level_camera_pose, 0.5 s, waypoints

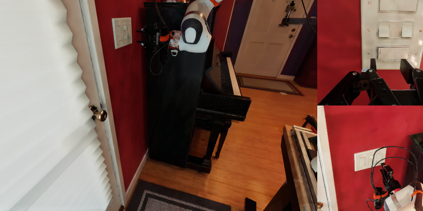R -96 107 848, -95 -2 32, 2 -100 -1, 44. Camera 473, 1 52 86, 100 -3 0
R476527462405498532502400499044

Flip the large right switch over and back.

R469527463405498532501400499000
